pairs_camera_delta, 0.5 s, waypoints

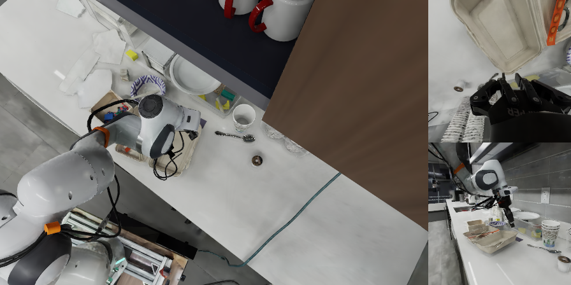R -85 -60 1064, 24 11 96, -54 -81 23, 34. Camera 1125, 0 -29 -96

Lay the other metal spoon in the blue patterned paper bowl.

position x=+122 y=+18 z=+69 rotation rx=+1.6 ry=+6.9 rz=+6.3
